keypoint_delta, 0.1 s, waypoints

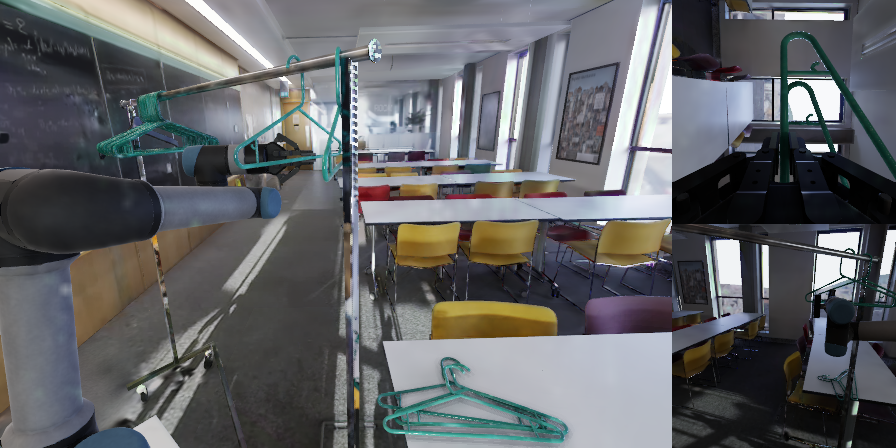R -74 73 861, 99 1 12, 1 -100 1, 9. Camera 723, -1 28 96, 100 3 0

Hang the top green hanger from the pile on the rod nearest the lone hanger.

R502503503500492499500509499
